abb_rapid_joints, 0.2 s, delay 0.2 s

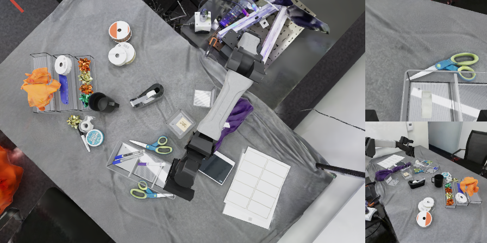R joints 16 137 116 -19 1 -5, 600 163 129, 75 19 -64, 31 -95 8, 33. Camera 460 61 843, -4 -4 -100, -69 73 0
MoveAbsJ [15.8,136.6,116.1,-19.4,1.1,-4.8], vmax, fine, tool0;
g_MoveTo 33.2;

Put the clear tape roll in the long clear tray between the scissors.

MoveAbsJ [15.8,133.8,116.0,-21.0,0.6,-5.0], vmax, fine, tool0;
g_MoveTo 34.4;
